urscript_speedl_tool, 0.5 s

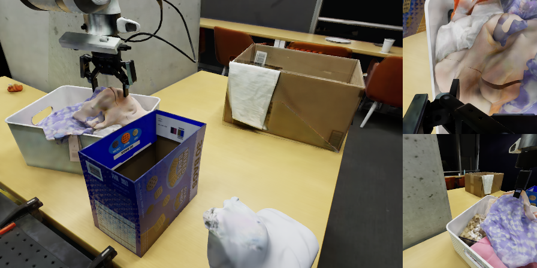R -245 320 707, -3 100 -1, -99 -3 17, 88. Camera 558, 3 53 85, 100 -5 0

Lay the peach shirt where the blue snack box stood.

speedl(in_tool([0.000, 0.002, 0.007, 0.00, 0.01, -0.01]), a=5)
rq_move(116)
